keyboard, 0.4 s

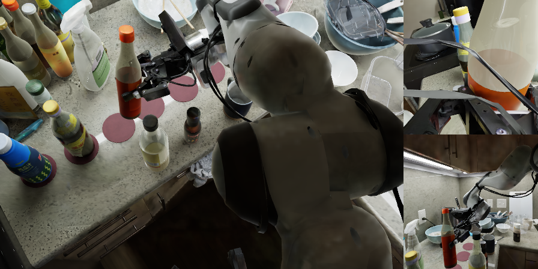R -136 667 385, -88 19 -43, -38 25 89, 56. Camera 853, 7 92 38, 100 -7 0

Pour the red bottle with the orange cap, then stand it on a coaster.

> a29 f30 s19 i9 q5 l1 x40
